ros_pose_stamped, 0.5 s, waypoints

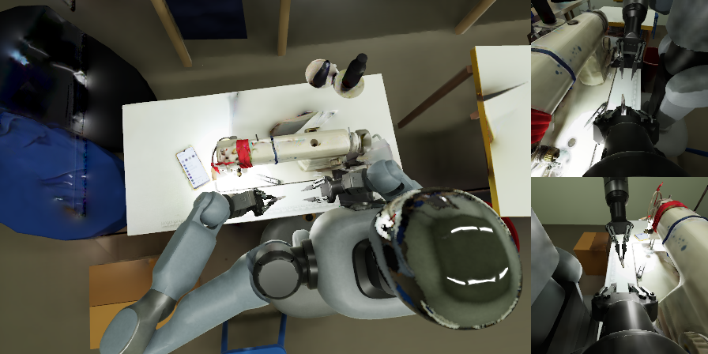R 191 76 81, -2 72 -69, 100 3 0, 29. L 189 181 77, 10 -62 -77, -99 -15 0, 11. Camera 75 217 1136, 18 -1 -98, -12 -99 -1
right_pose: {position: {x: 0.1907, y: 0.0760, z: 0.0806}, orientation: {x: -0.641, y: -0.660, z: -0.273, w: 0.279}}
right_gripper: {position: 0.0290}
left_pose: {position: {x: 0.1885, y: 0.1813, z: 0.0767}, orientation: {x: 0.716, y: -0.612, z: 0.255, w: 0.218}}
left_gripper: {position: 0.0112}

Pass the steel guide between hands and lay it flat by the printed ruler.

right_pose: {position: {x: 0.1908, y: 0.0754, z: 0.0801}, orientation: {x: -0.642, y: -0.660, z: -0.273, w: 0.279}}
right_gripper: {position: 0.0304}
left_pose: {position: {x: 0.1894, y: 0.3847, z: 0.0621}, orientation: {x: 0.845, y: -0.422, z: 0.294, w: 0.148}}
left_gripper: {position: 0.0000}
